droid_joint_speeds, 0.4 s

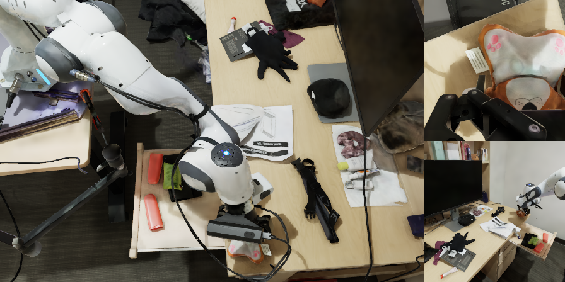R joints -44 73 -3 -57 -8 151 -106, 582 -614 33, 16 -34 -93, -91 31 -27, 86. Camera 460 -835 1071, 5 46 -89, 99 -11 -1

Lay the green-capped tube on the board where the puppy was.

[0.01, -0.22, 0.00, -0.26, 0.00, 0.03, 0.02, 0.00]
